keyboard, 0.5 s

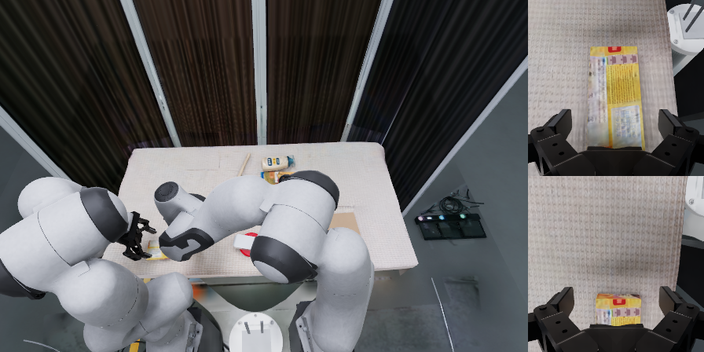R -263 1037 428, 1 100 0, 5 0 -100, 84. L -414 1064 418, 51 86 1, 1 0 -100, 85. Camera 1137, 0 83 56, 100 0 0

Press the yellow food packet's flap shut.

R> a1 L> a4 r5 x1
